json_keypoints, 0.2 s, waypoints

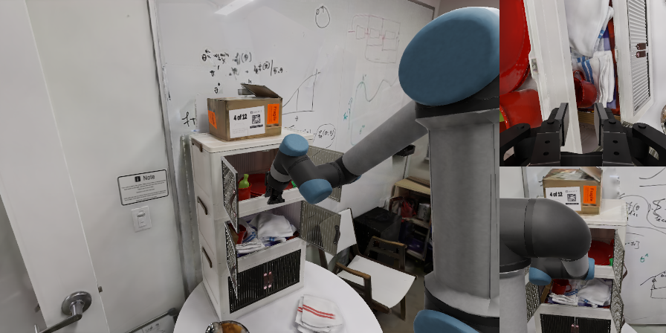R 599 101 626, 57 -12 -81, -79 17 -58, 24. Camera -61 584 1008, 81 -49 -30, -52 -85 -2
{"arm": {"points": [530.1, 115.2, 723.1, 616.3, 97.4, 638.7, 581.2, 104.7, 612.9]}}

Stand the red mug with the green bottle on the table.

{"arm": {"points": [586.6, 138.3, 755.1, 673.4, 120.3, 671.3, 638.6, 127.6, 645.3]}}
